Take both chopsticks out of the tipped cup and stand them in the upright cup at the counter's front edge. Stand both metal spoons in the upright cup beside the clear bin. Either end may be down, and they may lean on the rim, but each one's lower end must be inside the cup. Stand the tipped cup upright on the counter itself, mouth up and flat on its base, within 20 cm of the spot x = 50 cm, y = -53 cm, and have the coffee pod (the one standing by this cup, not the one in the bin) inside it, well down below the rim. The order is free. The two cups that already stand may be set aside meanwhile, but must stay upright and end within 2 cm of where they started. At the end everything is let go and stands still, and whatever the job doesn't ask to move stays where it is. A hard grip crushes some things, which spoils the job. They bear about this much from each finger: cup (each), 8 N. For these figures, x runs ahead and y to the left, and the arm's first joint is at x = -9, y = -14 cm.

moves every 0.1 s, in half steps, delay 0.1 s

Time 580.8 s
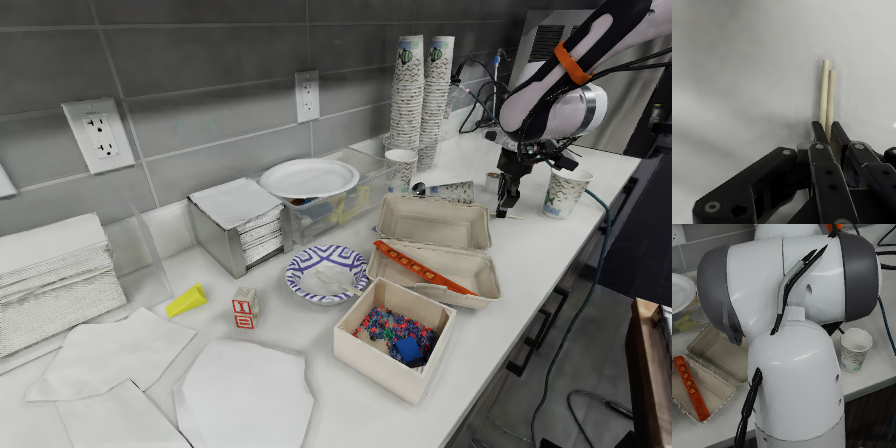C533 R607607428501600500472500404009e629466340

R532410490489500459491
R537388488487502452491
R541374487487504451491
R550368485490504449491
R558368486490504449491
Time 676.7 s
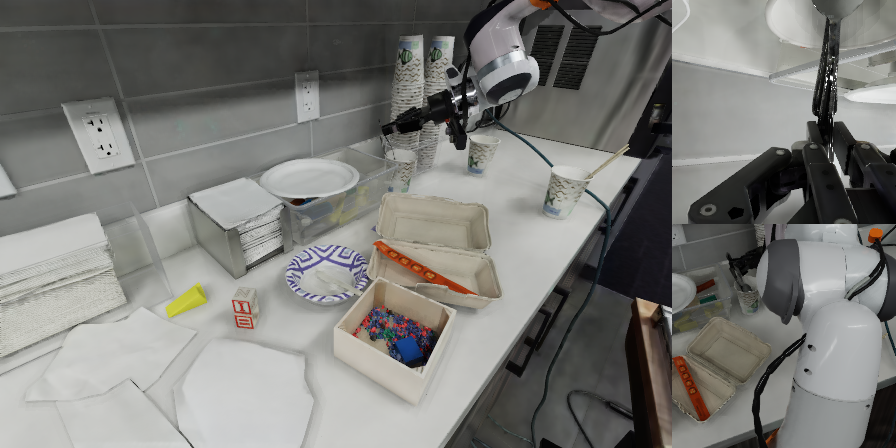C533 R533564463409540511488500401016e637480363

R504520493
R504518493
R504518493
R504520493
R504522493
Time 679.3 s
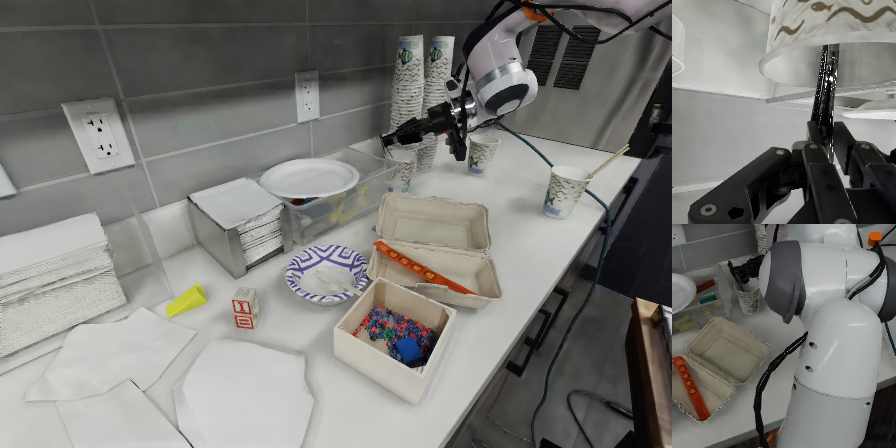C533 R534570462409541511488501401016e637482364

R500500500499500502529
R502500501500500500521
R511494497500500500511
R520490495
R540482493
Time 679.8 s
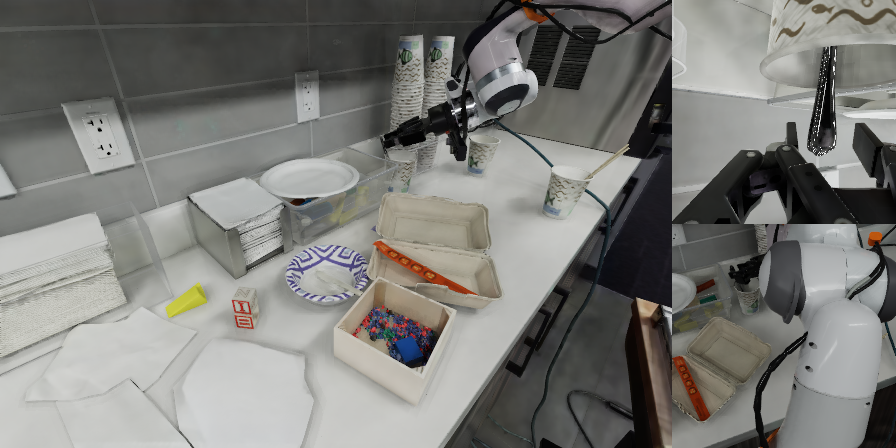C533 R535570462409541512487501401045e637482364

R557472489
R575462486
R582458482
R568466480
R556470479
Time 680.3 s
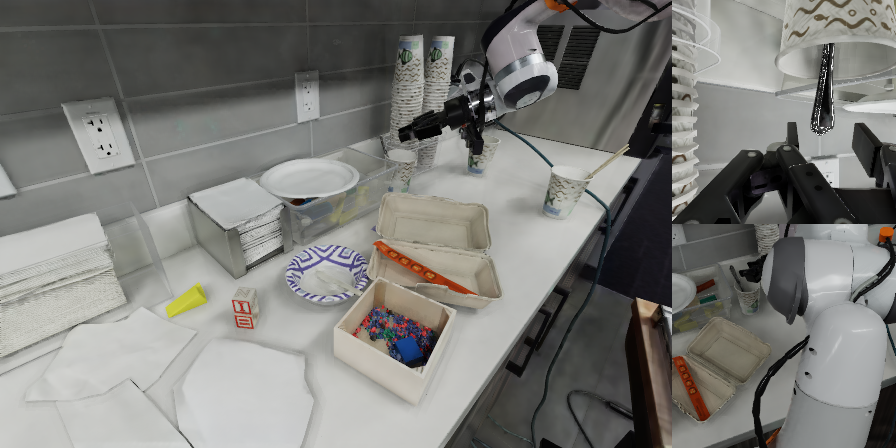C533 R545565462410541513486501401045e641477360

R546476478
R538480478
R535484481
R526488482
R521490485
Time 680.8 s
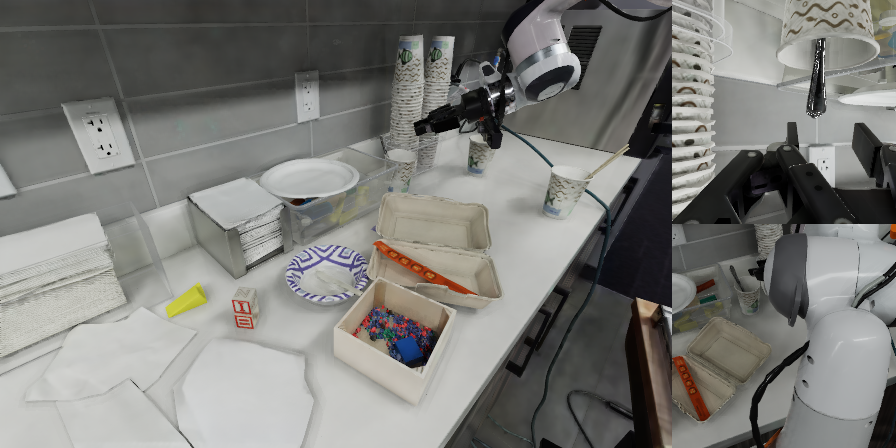C533 R554561461410541514486501401045e644473356

R518490487500494500500
R518490487500494500500
R518490487500494500500
R520492487500494500500
R518492488498494499500
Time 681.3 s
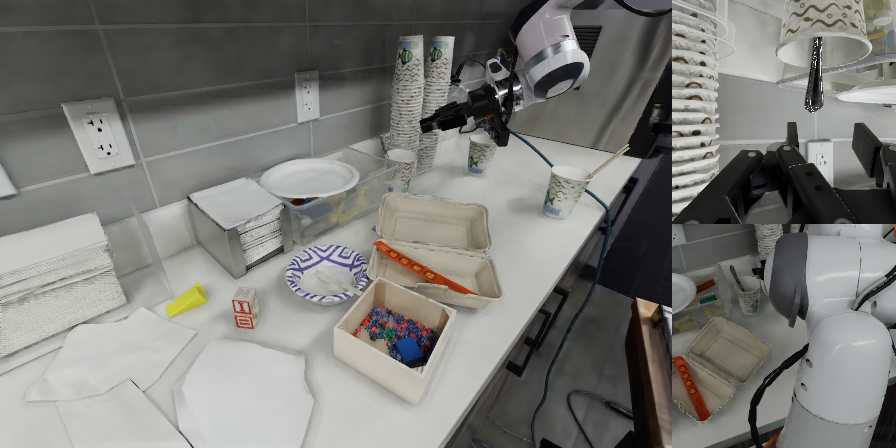C533 R557560460409540514485501401045e645471354

R512496489498494499500
R508498488498494499500
R503500488498494499500
R503500488500494500500
R503498490500494500500
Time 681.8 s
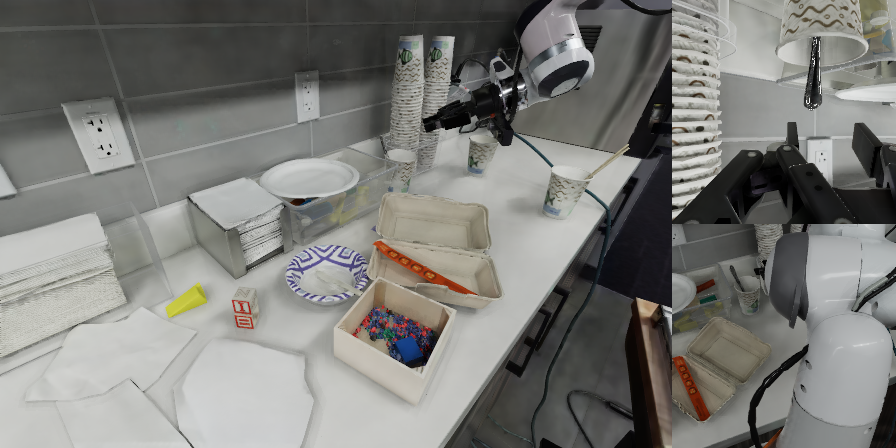C533 R558559460409540514485501401045e645471353

R503498490500494500500
R502500492
R502500494
hold
hold
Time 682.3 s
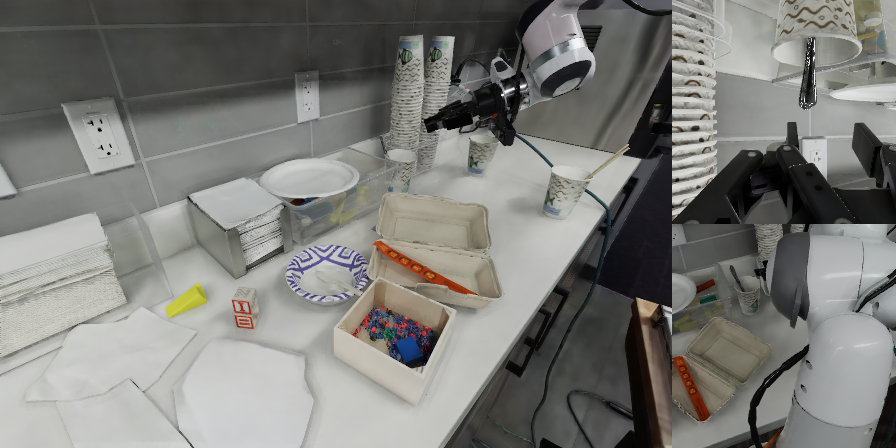C533 R559559459409540511488501401045e646471353

hold
hold
hold
hold
hold
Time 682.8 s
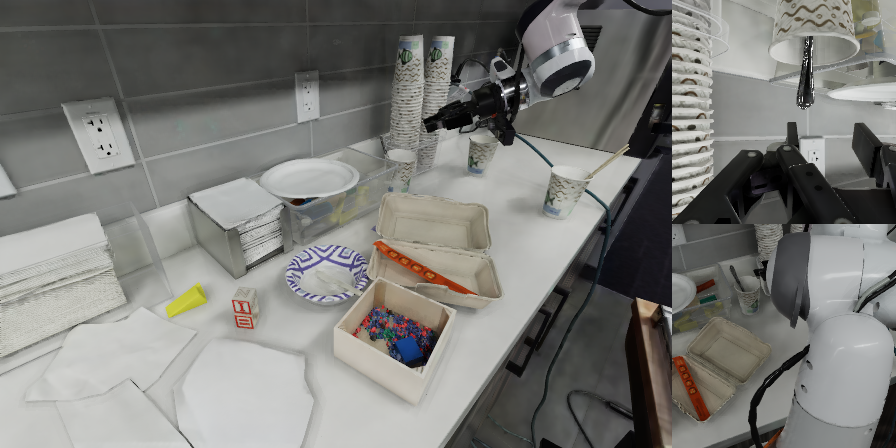C533 R559559458409540511488501401045e646471353

hold
hold
hold
hold
hold
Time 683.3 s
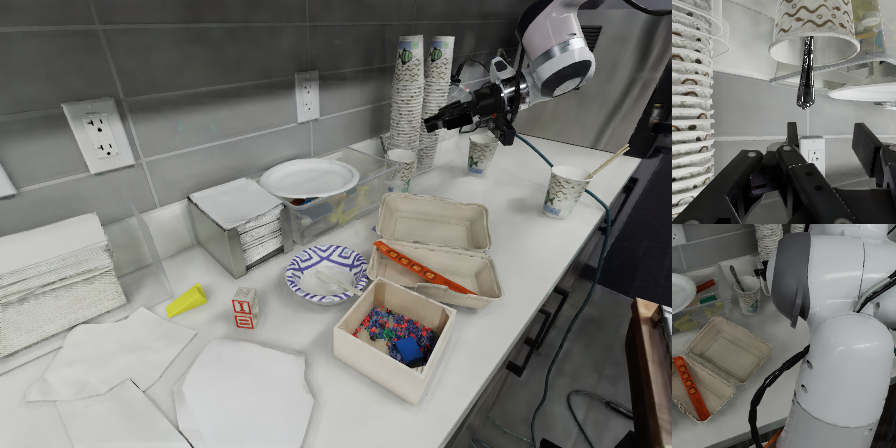C533 R559559459409540511488501401045e646471353

hold
hold
hold
hold
hold
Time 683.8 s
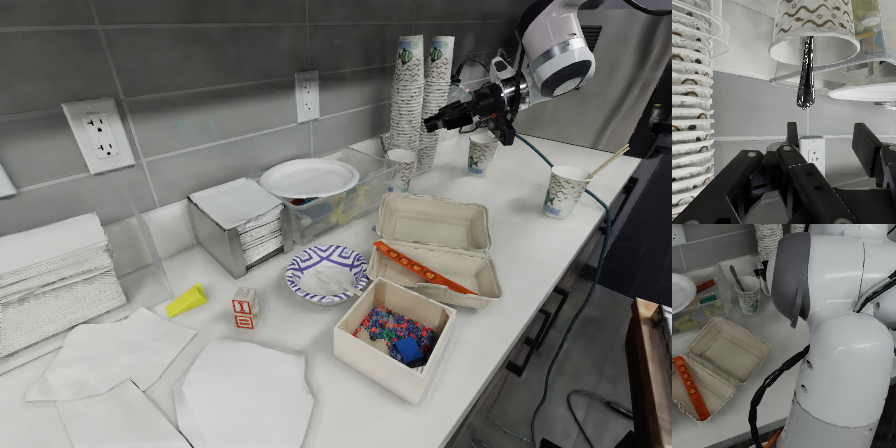C533 R559559459409540511488501401045e646471353

done
